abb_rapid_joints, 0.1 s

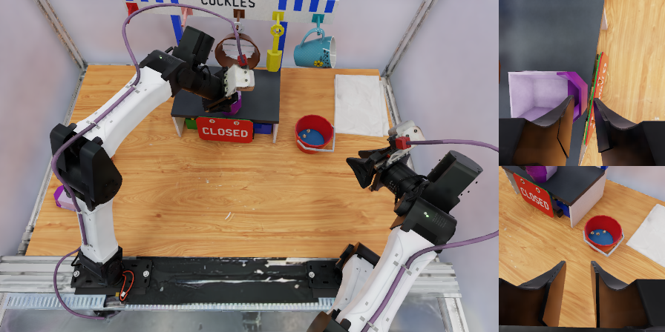R joints -39 37 46 -43 -66 -33, 218 -290 263, 83 51 -23, 52 -85 2, 29. L joints -30 115 112 -49 27 52, 414 6 199, 23 -67 -71, -97 -8 -24, 25. Camera -112 -39 855, 46 -1 -89, 0 -100 2
T_ROB_R: MoveAbsJ [-38.6,37.0,46.4,-43.2,-65.7,-32.9], vmax, fine, tool0;
T_ROB_R: g_MoveTo 29.4;
T_ROB_L: MoveAbsJ [-29.9,115.1,111.9,-49.4,27.5,51.8], vmax, fine, tool0;
T_ROB_L: g_MoveTo 25.3;

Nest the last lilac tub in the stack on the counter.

T_ROB_R: g_MoveTo 29.7;
T_ROB_L: MoveAbsJ [-28.0,108.3,108.9,-47.4,24.1,45.2], vmax, fine, tool0;
T_ROB_L: g_MoveTo 66.7;
